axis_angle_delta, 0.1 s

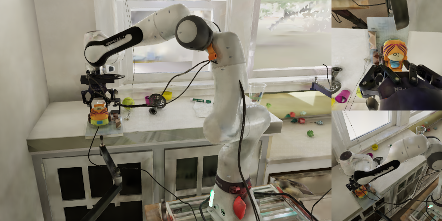R 456 444 65, -3 1 -100, 4 100 1, 66. Camera -773 439 523, 91 -23 -36, -24 -97 0

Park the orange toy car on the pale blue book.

position: 0.6 0.1 -0.5; rotation: -0.35 -0.77 -0.54 1.9; gripper: 2.6
